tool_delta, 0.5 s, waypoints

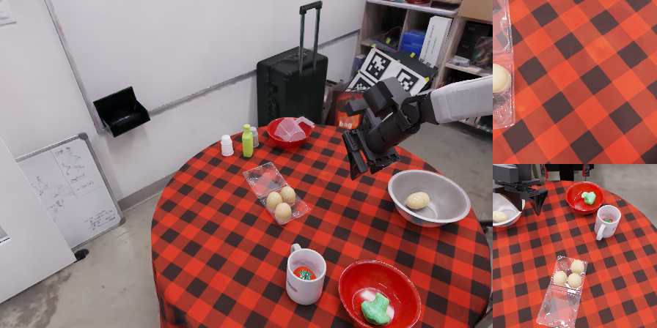R 262 527 601, -24 84 49, 92 4 38, 56. Camera 699, -3 63 78, 100 5 0

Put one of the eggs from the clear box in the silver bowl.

R500355537500503494501
